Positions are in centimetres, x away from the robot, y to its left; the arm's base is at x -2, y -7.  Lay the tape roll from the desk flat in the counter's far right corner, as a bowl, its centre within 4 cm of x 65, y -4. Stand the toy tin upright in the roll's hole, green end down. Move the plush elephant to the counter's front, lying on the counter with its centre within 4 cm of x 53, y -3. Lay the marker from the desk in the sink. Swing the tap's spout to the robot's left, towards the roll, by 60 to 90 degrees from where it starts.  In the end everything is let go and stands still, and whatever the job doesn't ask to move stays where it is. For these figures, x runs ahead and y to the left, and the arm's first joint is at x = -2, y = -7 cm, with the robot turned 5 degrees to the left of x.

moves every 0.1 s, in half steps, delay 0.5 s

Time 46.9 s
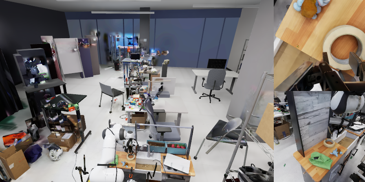C523 R477857576500600499454500589040e447710500

R408398392502468492495
R409408400501470494500
R414420408503474495500
R423432416503478495500
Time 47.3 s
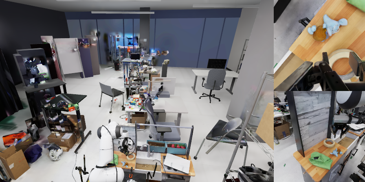C523 R464847565501600496443504582040e440697491

R449450437502486496500
R446458442502484496500
R441464444502480496500
R429466441500476496500
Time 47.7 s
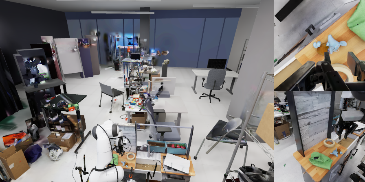C523 R450837553505600495430507571034e435686479

R441470448502482496500
R434478452502480496500
R430484452502478496500
R423490453500474496500
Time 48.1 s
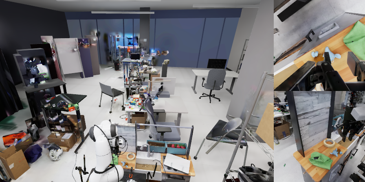C523 R441831545507600495422509562034e433679470

R433492460502480496500
R439492466501482498500
R450492471501484498500
R455492473501486498500
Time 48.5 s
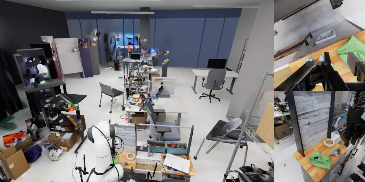C523 R431829539509599495415511552034e431677466

R461492474502488496500
R467492477504490497500
R472492480504492497500
R478492482503494499500
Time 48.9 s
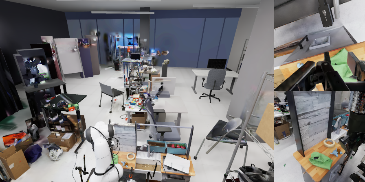C523 R421830534511599494410513542034e429676464

R478492485503494499500
R478492485503494499500
R478492485503494499500
R482492487
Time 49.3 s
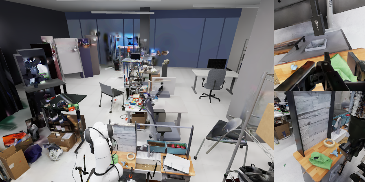C523 R415830531512599494407514535034e427676463

R490492488
R494492490
R497492492
R497492492
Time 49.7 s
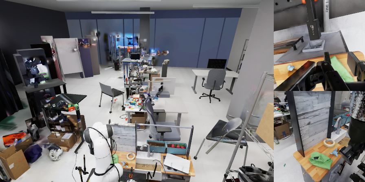C523 R413831530513599494406514532034e426676463

R497492492
R497492492
R496490494
R497492496
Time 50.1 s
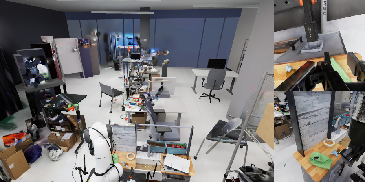C523 R411831529513599495406514530034e426676463

R498494499
hold
hold
R500502504
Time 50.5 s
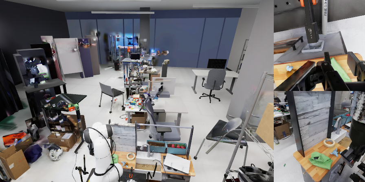C523 R411831529514599495406515530034e426676462

R500504504
R500504504
R501504503
R501504503
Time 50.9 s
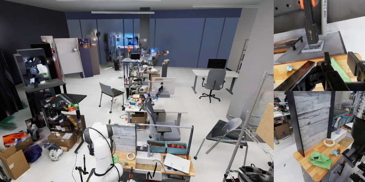C523 R411829528513599496406514531034e427675461

R501504503
R501504503
hold
hold
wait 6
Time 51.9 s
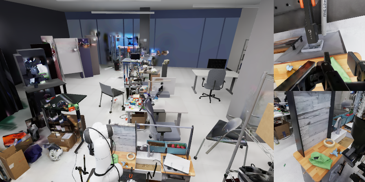C523 R411829528513599496406514531034e427675461

R503528504500498496500
R506558505497498492500
R506564505497500492500
R507582508495500491500
R508590511496502489500
R506576510497502492500
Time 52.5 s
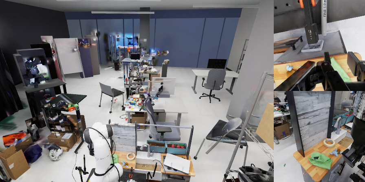C523 R411830528513599496406514531034e426676462

R501558498499502493500
R495538487
R492518480
R490504475
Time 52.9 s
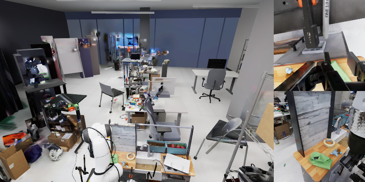C523 R412838528516598495406517529034e422680467

R487498476501500503500
R486496475502502505500
R482494478503502508500
R477492478504502511500
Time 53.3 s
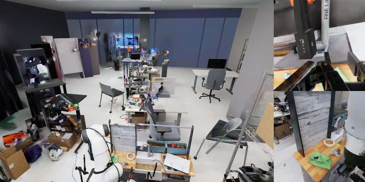C523 R412847528520598494407521529034e417686474

R471490477503502513500
R470488474502504514500
R474486476501504516500
R477484478501504516500
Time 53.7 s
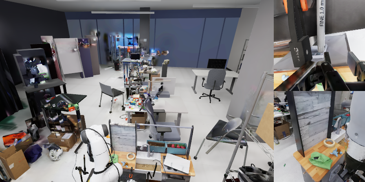C523 R410848526519598495406520529034e415686473

R483482480502504514500
R485482481500502513500
R485482481500500513500
R485482481501500512500
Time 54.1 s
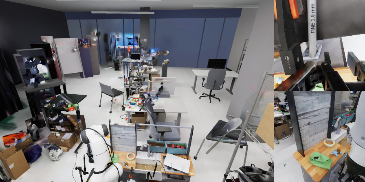C523 R406849525515599497405515529034e415686473

R491482482500500509500
R497484483499500506500
R501484485
R502484487
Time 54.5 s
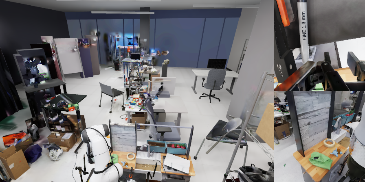C523 R403849524510599498405510530034e417686474

R502484487
R502484487
R501486489
R502488492
